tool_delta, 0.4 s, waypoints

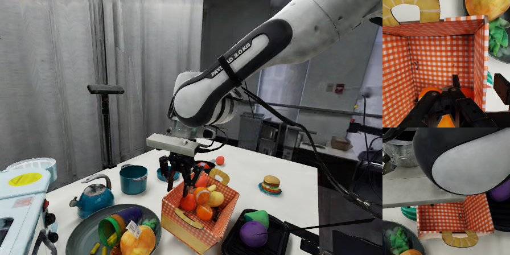R -19 338 500, -6 99 -11, -91 -1 42, 48. Camera 486, 2 27 96, 100 -7 0

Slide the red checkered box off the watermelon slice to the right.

R496504510498497497499
